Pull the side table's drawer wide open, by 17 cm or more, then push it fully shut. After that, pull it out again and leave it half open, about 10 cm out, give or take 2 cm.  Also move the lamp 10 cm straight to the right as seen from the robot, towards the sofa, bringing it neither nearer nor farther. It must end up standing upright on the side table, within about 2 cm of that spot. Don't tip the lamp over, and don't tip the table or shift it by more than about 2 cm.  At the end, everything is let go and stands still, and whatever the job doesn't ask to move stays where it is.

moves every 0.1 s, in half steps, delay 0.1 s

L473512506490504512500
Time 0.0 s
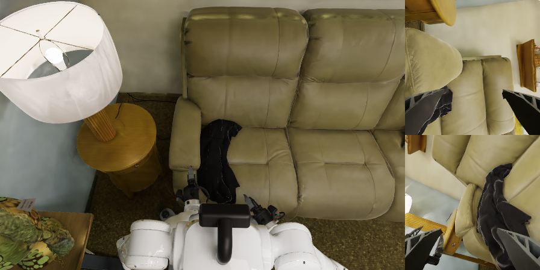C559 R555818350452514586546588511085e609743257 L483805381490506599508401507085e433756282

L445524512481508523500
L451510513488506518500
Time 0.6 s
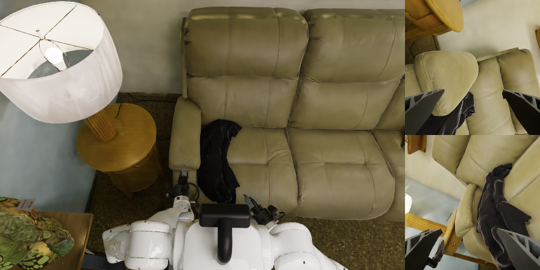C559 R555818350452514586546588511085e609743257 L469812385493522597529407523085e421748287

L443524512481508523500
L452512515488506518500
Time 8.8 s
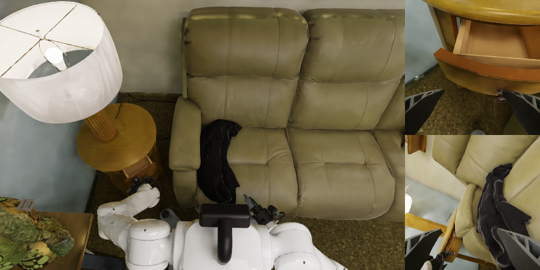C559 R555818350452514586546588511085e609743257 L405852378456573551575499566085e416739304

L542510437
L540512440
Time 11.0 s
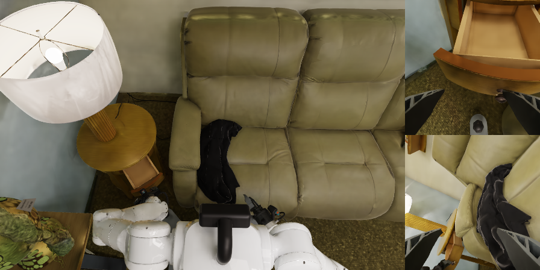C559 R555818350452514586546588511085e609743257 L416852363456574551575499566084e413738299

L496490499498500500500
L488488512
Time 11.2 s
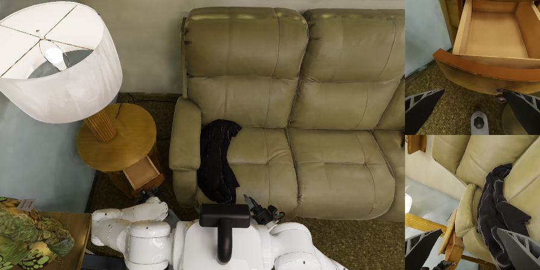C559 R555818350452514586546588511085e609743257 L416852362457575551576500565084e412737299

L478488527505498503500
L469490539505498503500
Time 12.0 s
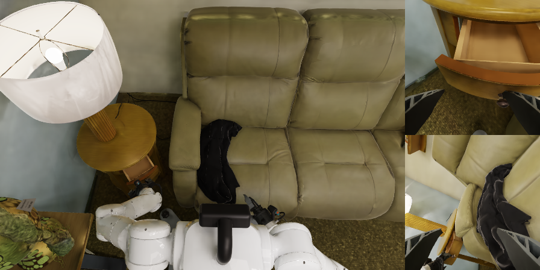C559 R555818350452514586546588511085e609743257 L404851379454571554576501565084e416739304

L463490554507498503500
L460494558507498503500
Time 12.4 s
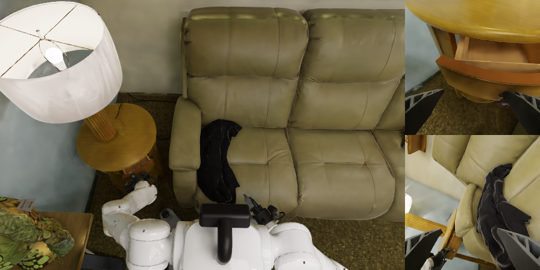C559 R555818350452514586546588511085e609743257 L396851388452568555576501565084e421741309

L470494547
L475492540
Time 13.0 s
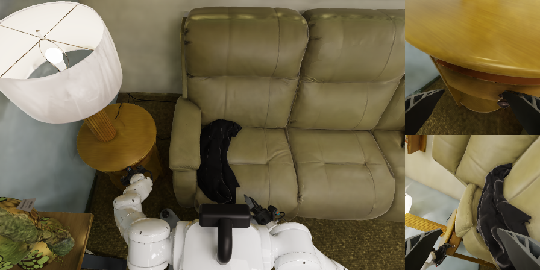C559 R555818350452514586546588511085e609743257 L390851397452568555576501565084e430743315

L489494520
L492494517
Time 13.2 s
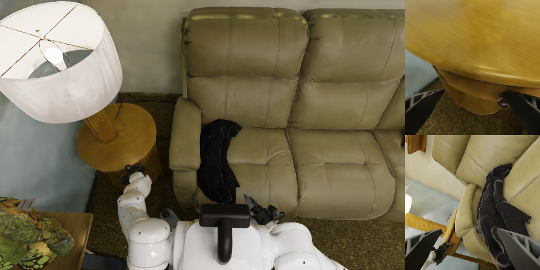C559 R555818350452514586546588511085e609743257 L388851399452568555576501565084e434744316

L492488517
L491482520
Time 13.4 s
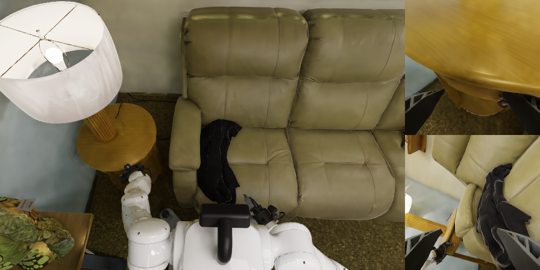C559 R555818350452514586546588511085e609743257 L388851400452568555576501565084e436744318

L490486516
L491490509
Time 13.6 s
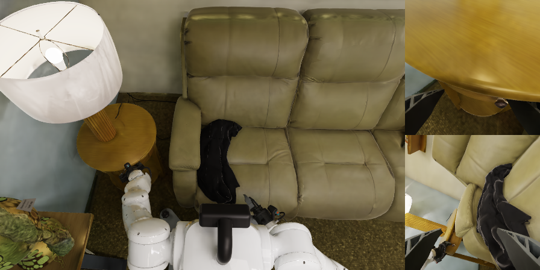C559 R555818350452514586546588511085e609743257 L387850401452568555576501565084e436744318

L497494505
L497492505
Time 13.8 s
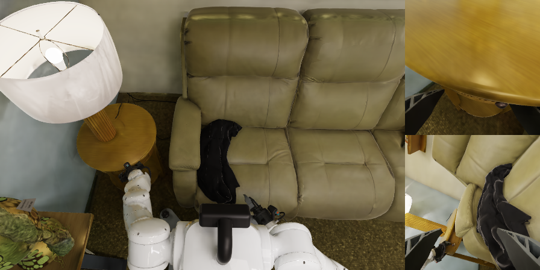C559 R555818350452514586546588511085e609743257 L387850401452568555576501565084e436744319

L495494505
L495494505
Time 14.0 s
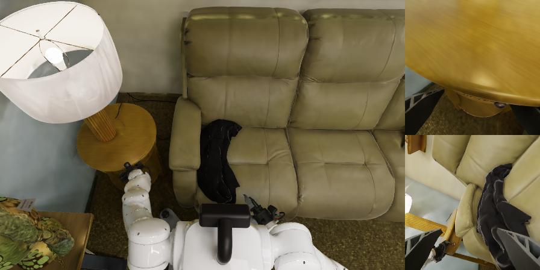C559 R555818350452514586546588511085e609743257 L388850402453568556576501565084e436744319

L494494503
L495494505
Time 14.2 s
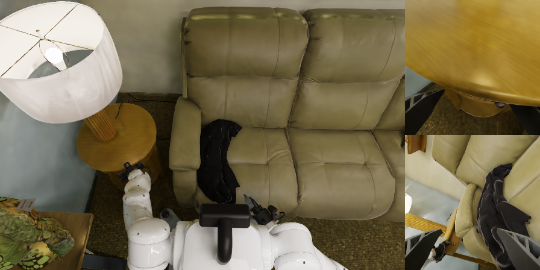C559 R555818350452514586546588511085e609743257 L388850401452568555576501565084e437744319

L498500500497498496500
L501504496493498493500
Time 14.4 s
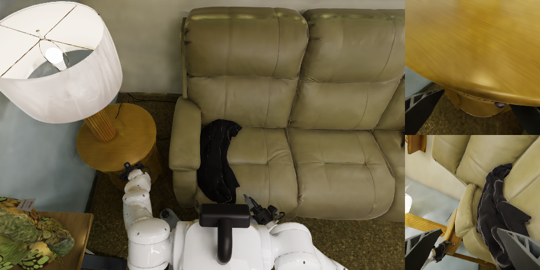C559 R555818350452514586546588511085e609743257 L388850401453569555576500565084e436743319

L501506494491500491500
L501510494489500492500
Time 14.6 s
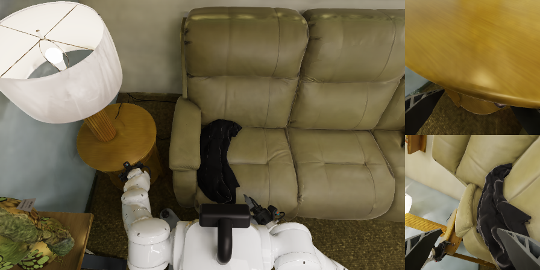C559 R555818350452514586546588511085e609743257 L388850401455572552576500565084e436743319

L504508497493500495500
L510506499
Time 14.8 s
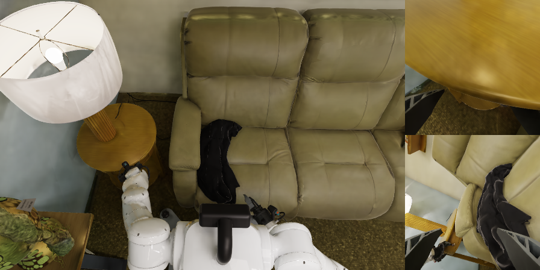C559 R555818350452514586546588511085e609743257 L386851400455574550575501566084e437743320

L514510496
L507510491
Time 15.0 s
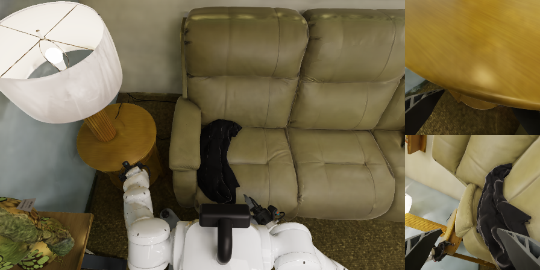C559 R555818350452514586546588511085e609743257 L387851401456574551576500565084e438743320

L509512491e497502494
L511512490
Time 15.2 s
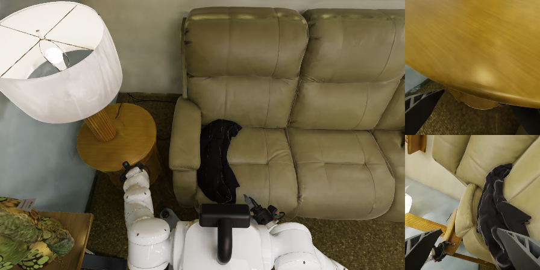C559 R555818350452514586546588511085e609743257 L388851400456574551576500565084e438743320

L511510490e493502493
L511510490e489502492
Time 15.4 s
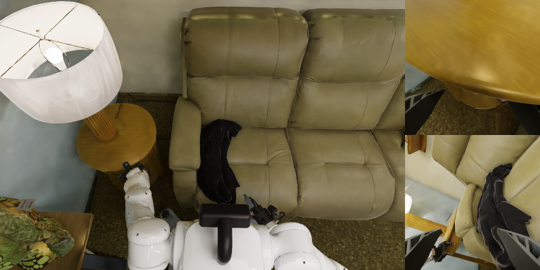C559 R555818350452514586546588511085e609743257 L389852400456574550575500566084e438743320

L503508492
L503508492
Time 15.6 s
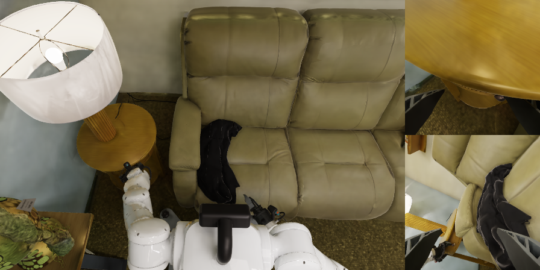C559 R555818350452514586546588511085e609743257 L388852400456574551575500566084e437743320

L505508493
L507508495
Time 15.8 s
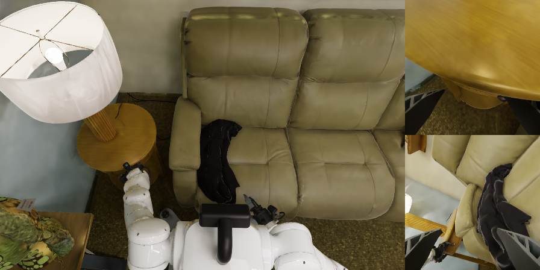C559 R555818350452514586546588511085e609743257 L388852399456574550575500566084e438744320

L507508495
L510506497
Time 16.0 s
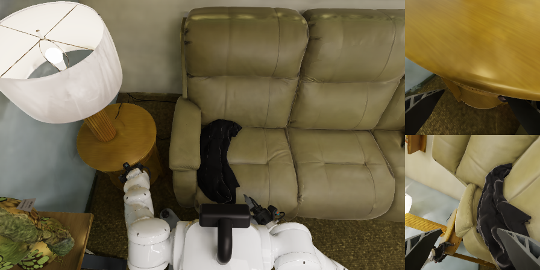C559 R555818350452514586546588511085e609743257 L388852399456574550575500566084e438744320

L510506497e493500497
L508506497
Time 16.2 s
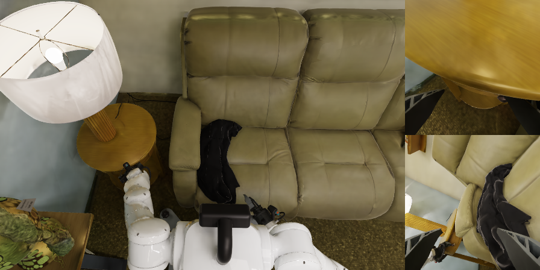C559 R555818350452514586546588511085e609743257 L389852400456574550575500566084e438744320

L503506493
L505506493
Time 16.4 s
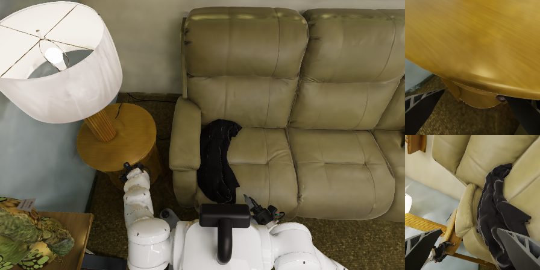C559 R555818350452514586546588511085e609743257 L389852400456574550575500566084e437743320

L507508491
L508508489
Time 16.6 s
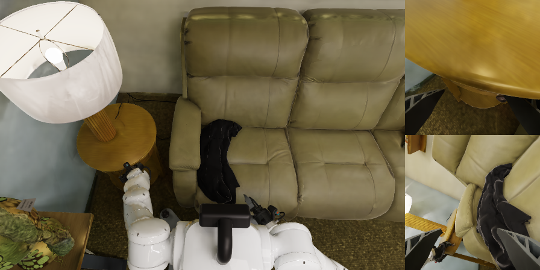C559 R555818350452514586546588511085e609743257 L389852399456574551575500566084e436743319

L512510482
L515512478
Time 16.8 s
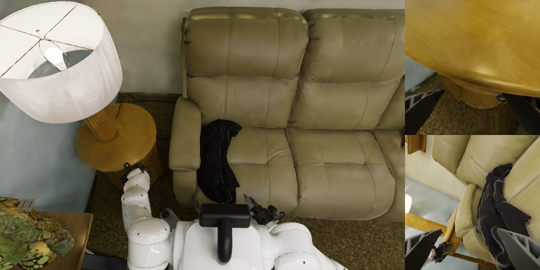C559 R555818350452514586546588511085e609743257 L389852399455574551575500566084e434743318

L520512471
L525510464
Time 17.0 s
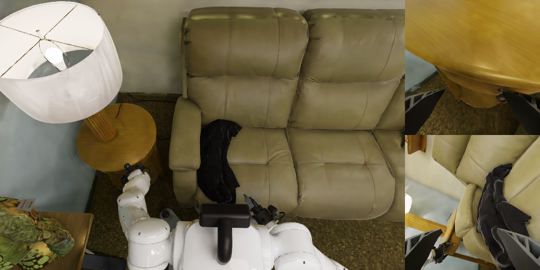C559 R555818350452514586546588511085e609743257 L390852397455573551575500566084e430742316

L534510455
L537510448
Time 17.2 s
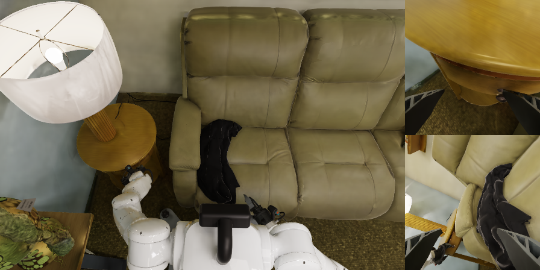C559 R555818350452514586546588511085e609743257 L393852394455574551575500566084e426741313

L539512446
L535510449
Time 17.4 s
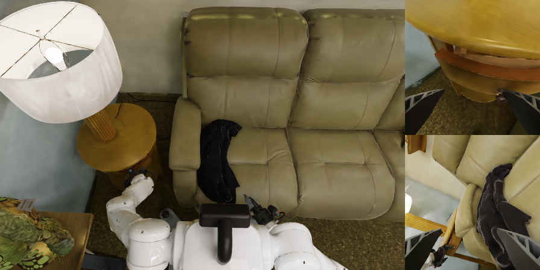C559 R555818350452514586546588511085e609743257 L396852390455574551575500566084e422741310

L530510455
L520510469
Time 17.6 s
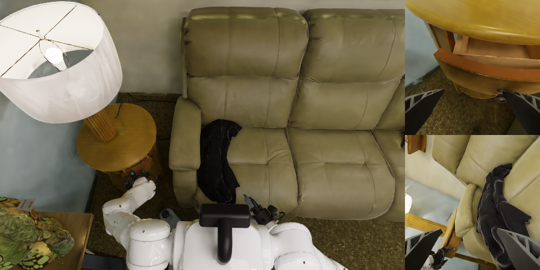C559 R555818350452514586546588511085e609743257 L399852387456574551575500566084e420740308

L516510471
L518510471
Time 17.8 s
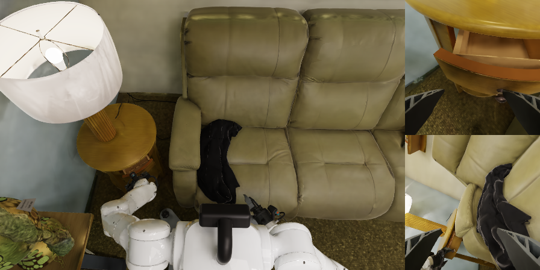C559 R555818350452514586546588511085e609743257 L400852385456574551575500566084e419740307

L518510471
L516510473
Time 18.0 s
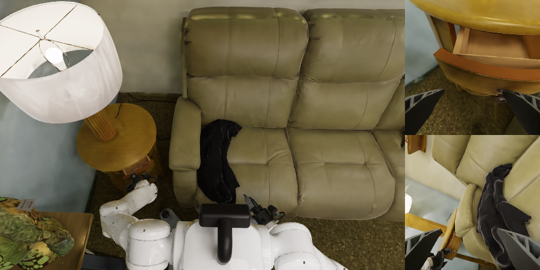C559 R555818350452514586546588511085e609743257 L401852384456574551575500566084e418740306

L516510473
L516510473
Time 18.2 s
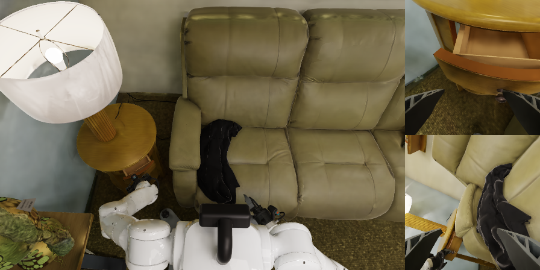C559 R555818350452514586546588511085e609743257 L402852382456574551575500566084e418739305

L516510473
L513510476
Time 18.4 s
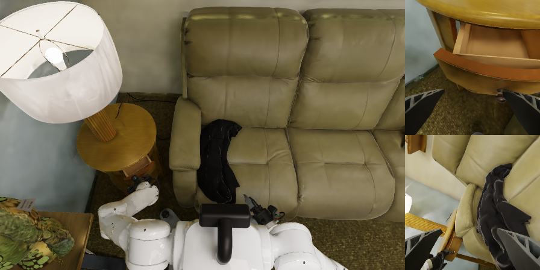C559 R555818350452514586546588511085e609743257 L402852381456574551575500566084e417739305

L509510480
L508510485
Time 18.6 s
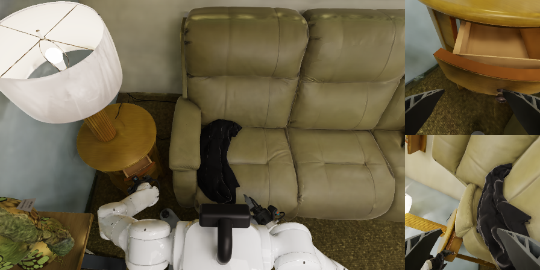C559 R555818350452514586546588511085e609743257 L403852381456574551575499566084e417739305

L508510485
L508510485
L508510485
L506510485
L506510485
L506510485
L515464476496500499460
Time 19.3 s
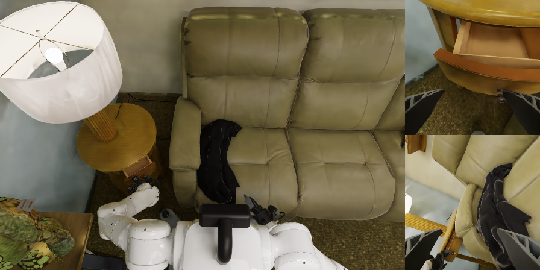C559 R555818350452514586546588511085e609743257 L403852381456574551575500566084e416738304

L523420464496500499460
L510392497510506503474
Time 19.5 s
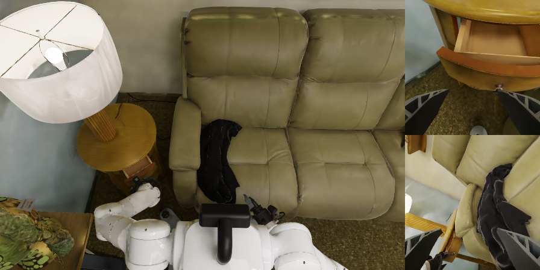C559 R555818350452514586546588511085e609743257 L407846376457576549575501566051e411734302

L496390527521508509494
L492396546528510512500
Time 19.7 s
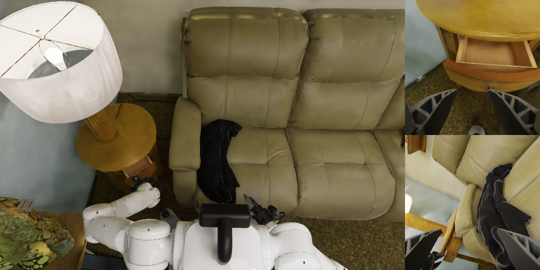C559 R555818350452514586546588511085e609743257 L407835379456570556577498564045e406729301

L496400559532514514500
L493402564535512515500
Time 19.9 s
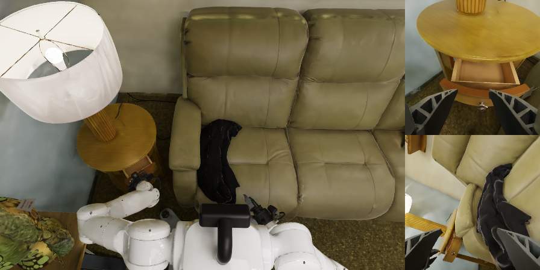C559 R555818350452514586546588511085e609743257 L407825385456561566581495559045e404726300

L495402563534512513500
L495402563534514513500
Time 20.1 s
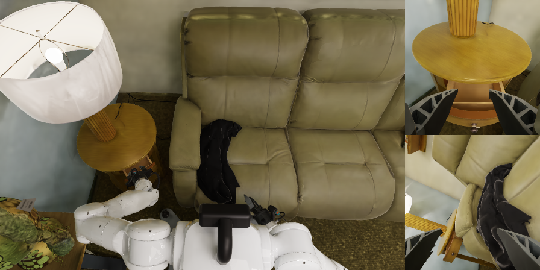C559 R555818350452514586546588511085e609743257 L407815392456550575584492554045e403724300

L493400564534514513500
L495402563534512513500
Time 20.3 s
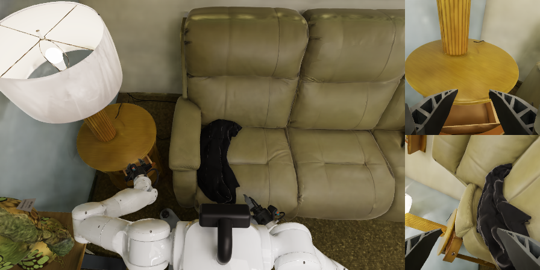C559 R555818350452514586546588511085e609743257 L406805398459538583587490548045e402723300

L497402563535512515500
L495400563536512515500
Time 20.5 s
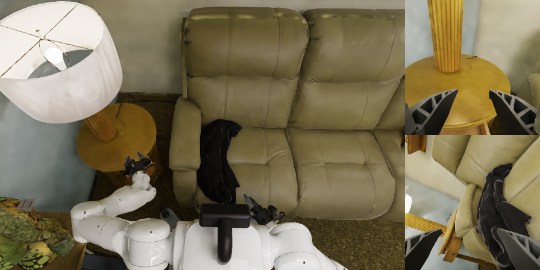C559 R555818350452514586546588511085e609743257 L406795404461525588590489543045e402722301

L497400565536512513500
L497400565534512513500
